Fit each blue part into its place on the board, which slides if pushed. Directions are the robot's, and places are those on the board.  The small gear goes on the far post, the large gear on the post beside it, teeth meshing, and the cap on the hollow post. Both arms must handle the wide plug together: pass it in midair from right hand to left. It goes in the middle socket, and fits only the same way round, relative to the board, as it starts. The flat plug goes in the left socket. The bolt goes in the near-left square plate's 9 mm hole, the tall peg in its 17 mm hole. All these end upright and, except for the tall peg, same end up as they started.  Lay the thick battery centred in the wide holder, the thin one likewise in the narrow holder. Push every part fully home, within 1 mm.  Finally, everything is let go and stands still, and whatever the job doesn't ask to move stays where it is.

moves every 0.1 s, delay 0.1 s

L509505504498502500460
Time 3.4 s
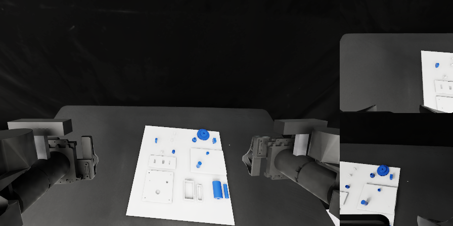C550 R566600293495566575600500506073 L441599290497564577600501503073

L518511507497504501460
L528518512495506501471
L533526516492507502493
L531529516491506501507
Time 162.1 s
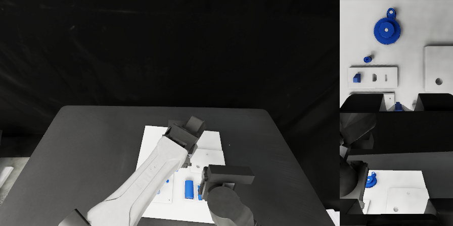C550 R536620288504543590600500496031 L510638300502595530600501492009

R519484506494494500500 L489501510499501503491
R517484505494493500500 L487499515500502503491
R523487504491493499500 L485496518500503504491
R530483506491493499500 L480497522500503505491
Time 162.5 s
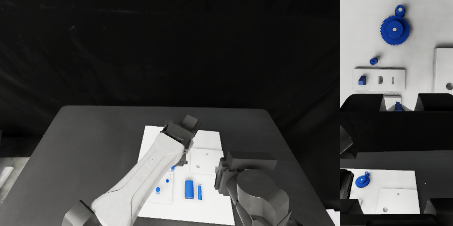C550 R545613290502551586600500498031 L506641302498596527600504494009

R520485506495494500500 L483497518501503504491
R516486505495493500500 L485501516501503504491
R518489503492493499500 L488501514501503505491
R521489505492494499500 L489502514502503505491
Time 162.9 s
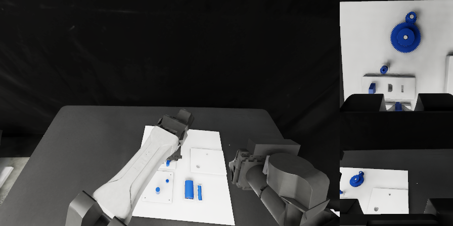C550 R554607291500556583600501500031 L502642306496597525600506494009

R518491507494494499500 L488503513502503504491
R512499505494494499500 L489501511502502504491
R509502504493495499500 L491501511502502503491
R508503504494496499500 L494502510502502503491
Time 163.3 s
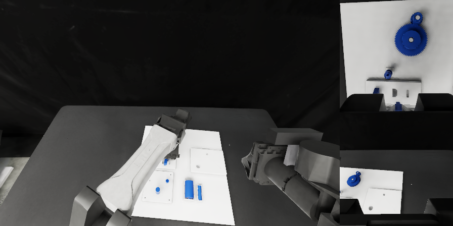C550 R561601292497560580600501503031 L499644308493597524599509493009

R508503505495497499500 L495502509503502502491
R509504504495497498500 L496501509503502502491
R509504504495498498500 L495501508503502502491
R509504505495498498500 L493503505501502503491
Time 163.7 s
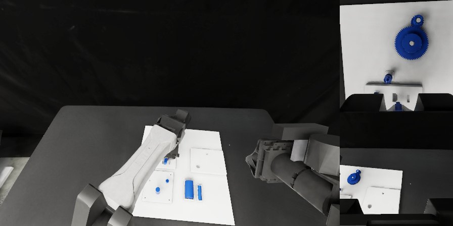C550 R563599292495562579600501505031 L499646309493597525599509493009

R509504505495499499500 L493505505501502503491
R507506504495499499500 L493505503500502503491
R505508503496499499500 L493505502500502503491
R503509503496499499500 L493505501500501503491
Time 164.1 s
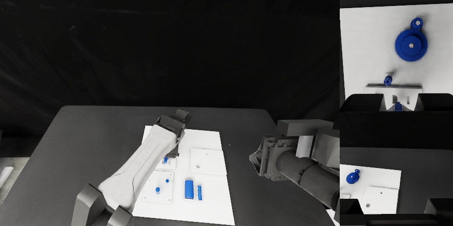C550 R565598293495563577600501506031 L499646310494596526599508492009

R503509503496500499500 L493505501500501503491
R503509503496500499500 L493504502500501503491
R504509503497500499500 L493502502500501503491
R503508502 L494502502
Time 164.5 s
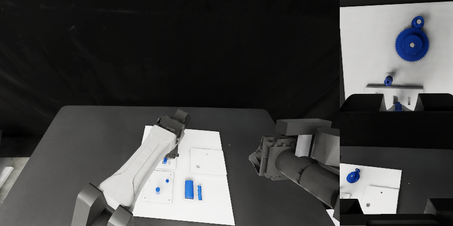C550 R565599293494564577600501507031 L499646310493596526599509492009

R502505501 L496502501
R501504500 L498502500
R500503500 L500500500
R500502500
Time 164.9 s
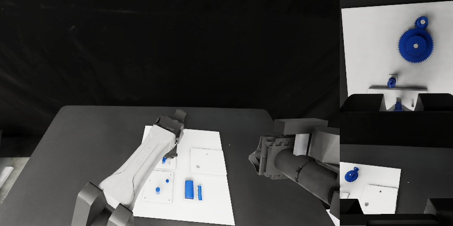C550 R566600293495565576600500507031 L497647310491596526599511491009

R500502500
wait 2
L501498500
L501498500
L501498501
L501498501
L501498501
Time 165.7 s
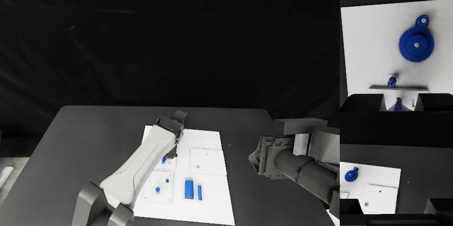C550 R566600293495565576600500507031 L497647310491596525599512491009

L501498501
L501498501
L501501502
L501503503
L501504503
L501505503
L501505503
L501505502
L500504502
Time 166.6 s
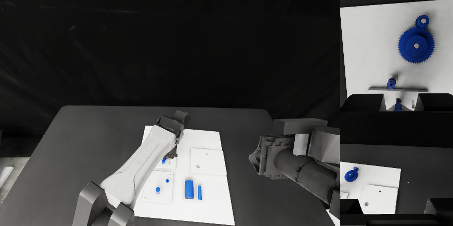C550 R566600293495565576600500507031 L498648311491596526599511491009

L500504501
L500504500
L500504500
L500504500
L499504499
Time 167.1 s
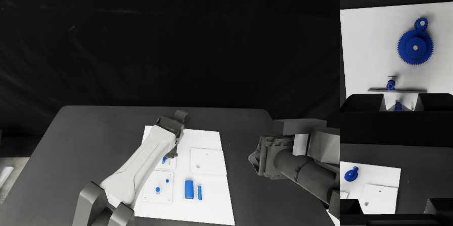C550 R566600293495565575600500507031 L498648311492596526599511491009

L499504498
L499503498
L499502498
L499502498
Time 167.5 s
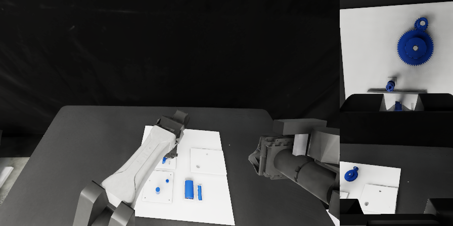C550 R566600293495565575600500507031 L498649311491596526599511491009

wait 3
L500501500
L502501500
L504501500
L504501500
L504501500
L504499500
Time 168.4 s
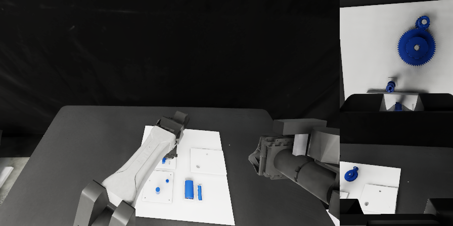C550 R566600293495565575600500507031 L498650311491596526599512491009

L504498500
L504498500
L504498500
L504498501
L503496502
L503496502
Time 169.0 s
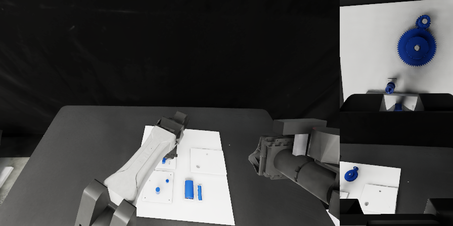C550 R566600293495565575600500507031 L498650311491596525599512491009

L502496502
L502497501
L502498501
L502498501
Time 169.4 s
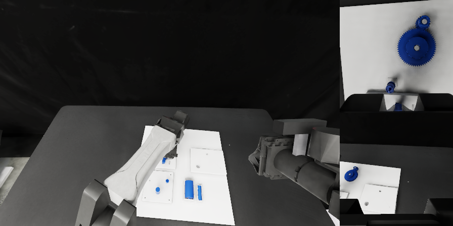C550 R566600293495565575600500507031 L498650311491596525599512491009

L501499500
L501500500
hold
L499502500503500495491
L497504500505500491491
